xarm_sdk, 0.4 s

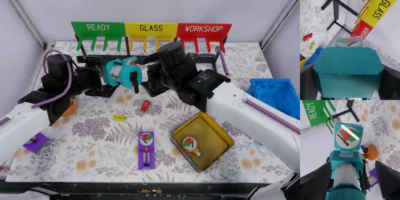R 389 31 240, 71 41 -57, -51 -25 -82, 73. L 402 128 224, 76 -47 -45, 56 12 82, 82. Camera 14 7 708, 50 0 -87, 1 -100 1
right.set_servo_cartesian([388.8, 31.3, 239.6, -124.6, 2.0, -61.3])
right.set_gripper_position(626)
left.set_servo_cartesian([402.1, 128.2, 224.3, 118.6, 21.0, 69.0])
left.set_gripper_position(704)

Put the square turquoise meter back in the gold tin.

right.set_servo_cartesian([407.0, 47.3, 234.3, -127.0, 7.9, -62.7])
right.set_gripper_position(637)
left.set_servo_cartesian([402.1, 128.2, 224.2, 118.6, 21.0, 69.0])
left.set_gripper_position(350)
